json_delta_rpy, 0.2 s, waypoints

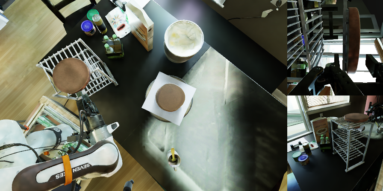R 328 -91 376, 48 87 -8, 4 7 100, 50. Camera 430 -375 968, 7 9 -99, 54 -84 -4

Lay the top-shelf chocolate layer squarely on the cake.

{"arm": {"position": {"x": -2.1, "y": -5.5, "z": 10.0}, "rotation": {"roll": 1.7, "pitch": -0.8, "yaw": -4.4}, "grip": 0.57}}
